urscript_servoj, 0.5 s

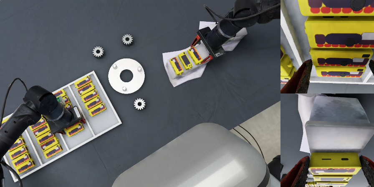R joints 19 108 -63 0 -56 135, 349 -320 86, 2 41 -91, -100 6 1, 60. L joints -19 151 -87 6 88 -61, 376 187 25, -31 2 -95, -7 -100 0, 72. Camera 217 8 919, 15 -10 -98, -55 -84 0
servoj([0.3349, 1.8882, -1.0948, 0.0068, -0.9814, 2.3572]) # right
rq_move(79) # right
servoj([-0.3385, 2.6429, -1.5220, 0.0974, 1.5443, -1.0645]) # left
rq_move(44) # left

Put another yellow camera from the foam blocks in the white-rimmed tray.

servoj([0.4734, 1.9274, -1.0439, 0.0504, -1.0831, 2.4801]) # right
rq_move(118) # right
servoj([-0.4363, 2.6517, -1.5173, -0.0293, 1.5511, -1.2243]) # left
rq_move(0) # left
